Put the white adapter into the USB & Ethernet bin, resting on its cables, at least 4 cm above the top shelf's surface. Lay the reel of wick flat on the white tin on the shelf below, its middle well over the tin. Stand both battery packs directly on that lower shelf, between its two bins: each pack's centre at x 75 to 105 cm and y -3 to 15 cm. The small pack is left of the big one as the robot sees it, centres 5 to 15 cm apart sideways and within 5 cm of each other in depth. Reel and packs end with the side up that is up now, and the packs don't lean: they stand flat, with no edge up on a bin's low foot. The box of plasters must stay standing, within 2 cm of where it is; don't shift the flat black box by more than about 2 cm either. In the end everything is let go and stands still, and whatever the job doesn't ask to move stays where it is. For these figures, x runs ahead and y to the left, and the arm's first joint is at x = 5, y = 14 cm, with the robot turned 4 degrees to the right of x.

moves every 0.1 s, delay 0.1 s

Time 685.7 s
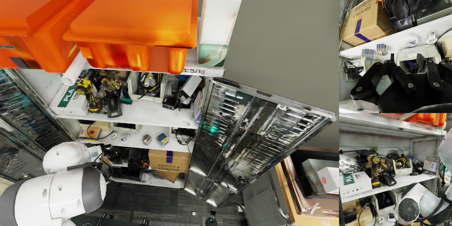C552 R412745375539572557417500556054e432611276

done
